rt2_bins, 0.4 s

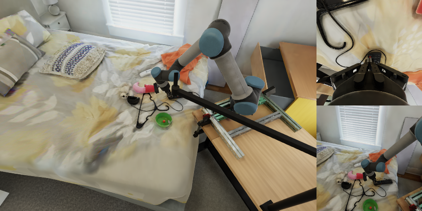R 82 505 28, 14 -40 -91, 94 33 0, 1. Camera -867 418 1056, 62 13 -77, 20 -98 0

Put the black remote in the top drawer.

0 149 89 148 183 147 131 101
